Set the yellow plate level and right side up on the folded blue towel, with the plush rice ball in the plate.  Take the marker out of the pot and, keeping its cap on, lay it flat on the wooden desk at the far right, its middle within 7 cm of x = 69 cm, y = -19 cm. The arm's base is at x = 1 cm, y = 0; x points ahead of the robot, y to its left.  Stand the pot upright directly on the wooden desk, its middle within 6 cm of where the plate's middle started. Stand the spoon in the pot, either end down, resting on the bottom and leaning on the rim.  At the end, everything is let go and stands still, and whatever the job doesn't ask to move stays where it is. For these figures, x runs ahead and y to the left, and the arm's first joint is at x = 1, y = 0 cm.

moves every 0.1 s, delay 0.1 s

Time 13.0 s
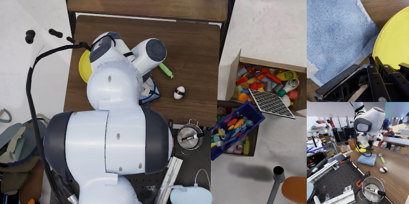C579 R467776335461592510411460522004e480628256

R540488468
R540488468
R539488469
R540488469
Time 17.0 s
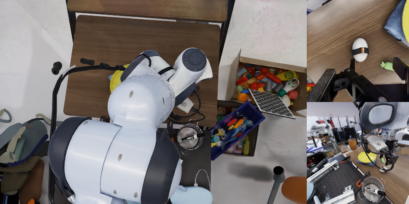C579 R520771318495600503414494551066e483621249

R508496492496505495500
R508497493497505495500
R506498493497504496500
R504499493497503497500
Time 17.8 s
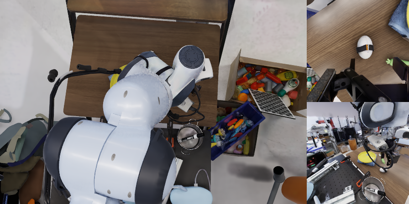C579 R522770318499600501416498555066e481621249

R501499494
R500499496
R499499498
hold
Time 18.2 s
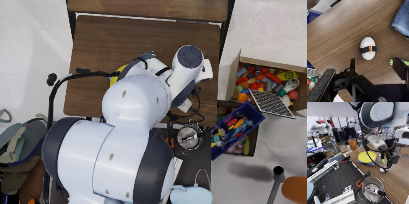C579 R523770317501600500417501556066e481621249

hold
hold
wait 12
R500511499
R501522500
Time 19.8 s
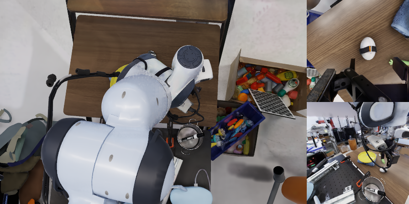C579 R522770317500600500417501556066e481622249

R501537501
R502550502
R504553503
R505548505
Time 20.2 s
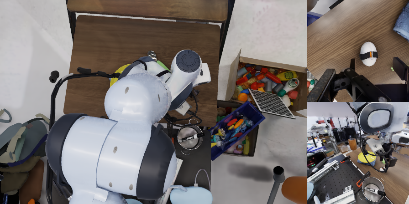C579 R521778315500600499417500556066e482625253

R506541508
R505532510
R505526510
R504521510
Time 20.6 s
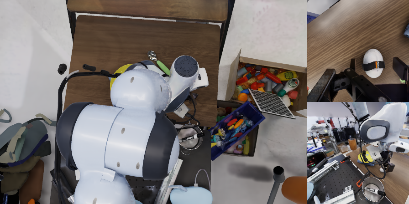C579 R522786314501600498417501556066e483630258

R504520509
R503516508
R503514507
R503512507
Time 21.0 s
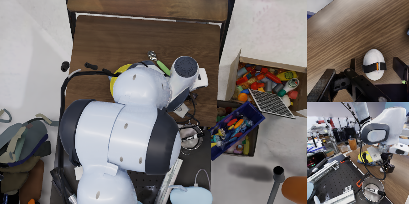C579 R522788315501600499417501556066e484632260

R503511507
R503511507501500501460
R503511505501500501460
R502509503500500500460
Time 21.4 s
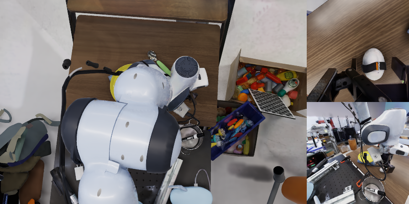C579 R522790316500600499417500556052e484633261

R501505502500500500460
R500501501500500500460
R499498501500500500468
R499497500500500500468
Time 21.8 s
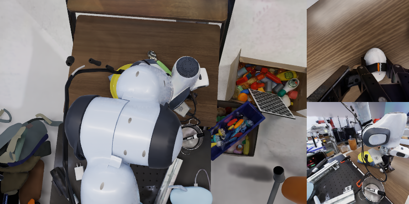C579 R523792317500600499417500556032e485635262

R499498499500500500468
R499498498
R499498498
R499498498
R499498498
R498485498
R498472498
R494457499
R489445497
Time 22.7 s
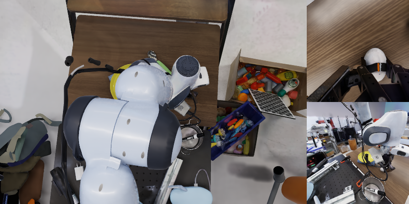C579 R523789318501600501417500556032e484633261

R486451494
R486462491498502501490
R490477489498502501490
R495489488497502501490
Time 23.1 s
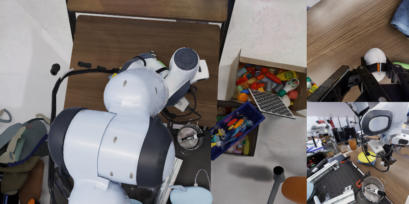C579 R520776320500600502416499555032e481626254

R498495489497502500490
R500497491497502500490
R500496492497502500490
R500496493498502500490
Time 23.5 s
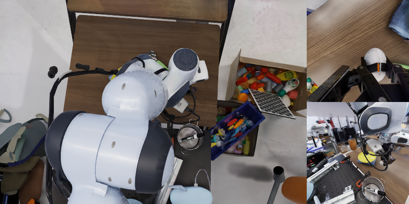C579 R520776319500600501417499555032e481624253

R499496495
R498496496
R498497498
R499498499
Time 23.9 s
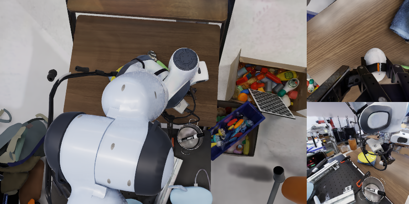C579 R520775317500600500418500557032e480624252

hold
hold
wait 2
R486498503
R472495505
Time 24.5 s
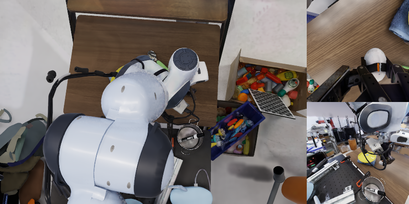C579 R519775317500600500418500557032e480623251

R464493506
R457493507
R455494506
R456495505
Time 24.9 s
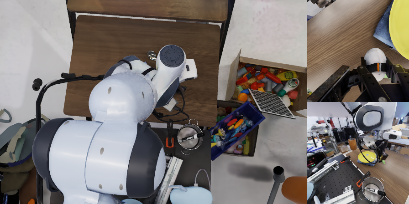C579 R507773319500600500417500556032e475622250

R456497505
R455498506
R456499507
R455501507
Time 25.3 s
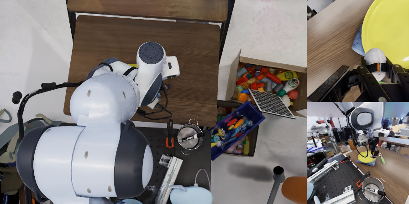C579 R493772321500600499417500556031e470621248

R455503507
R455505508
R467516507
R479527506
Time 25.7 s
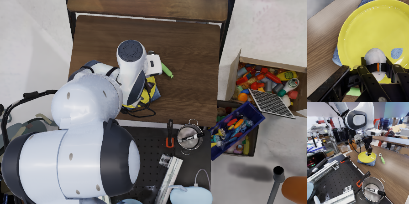C579 R479773321499600499417500556031e466622248

R492532506
R500533508
R502529510
R502524511
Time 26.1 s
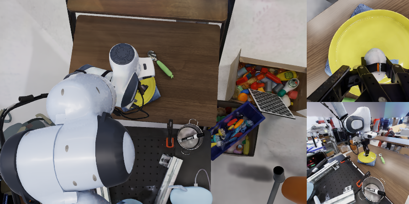C579 R477779320500600498417501556031e464624250

R501519512
R500516512
R500513511
R500511511
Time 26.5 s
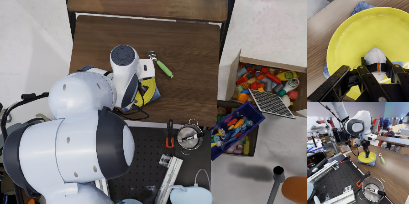C579 R477781320501600498418502557031e463626253

R500510510
R500510510
R500510510502499501529
R500509508501499501529
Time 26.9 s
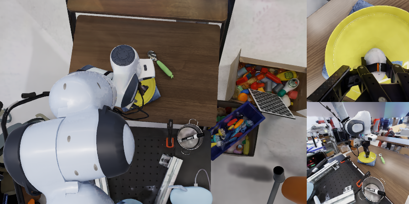C579 R477782321500600499418501557031e464627254

R501507506501499500529
R501503504500499500520
R500493501500500500511
R499483500
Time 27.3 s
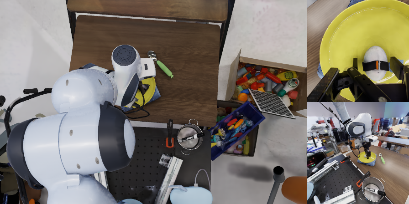C579 R477784323500600500417500556060e464628255

R500467497
R502451494
R510449482498505501474
R518453470497509501474
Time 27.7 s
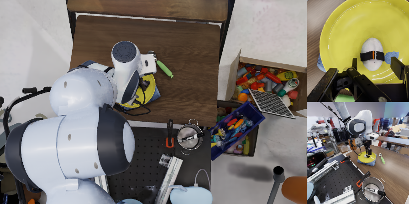C579 R479777326500600502417500556056e464625252

R526464457496513502477
R530473450495515502488
R530479449495515502500
R529481450495516502500
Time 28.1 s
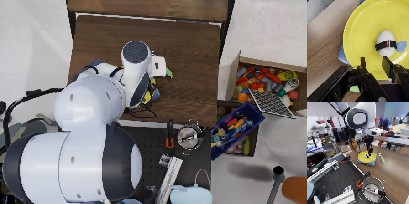C579 R489770319500600500425500566034e468619245

R529481451495516502500
R528481452496516502500
R528481452496516503500
R527481452496517503500
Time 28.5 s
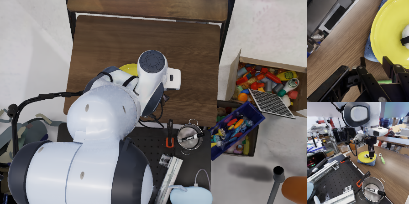C579 R499768310500600498434502575034e472616241

R525481453496517504500
R525482454496517504500
R524482454496516504500
R523483455496516504500
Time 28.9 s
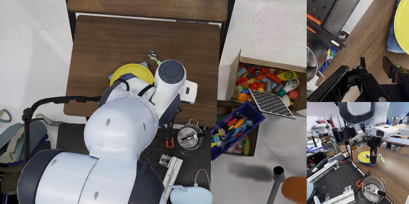C579 R512765299499600495447503585034e478612234

R523483455497516504500
R522484456497517504500
R521484456497517504500
R519485458497516505500
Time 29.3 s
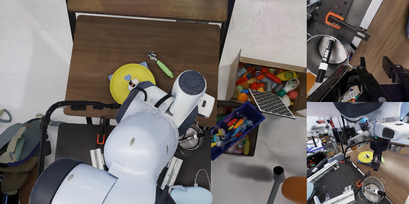C579 R523762289497600493460505592034e483610228

R516486461498515505500
R512487466498513504500
R507489470498511504500
R502491475498509504500
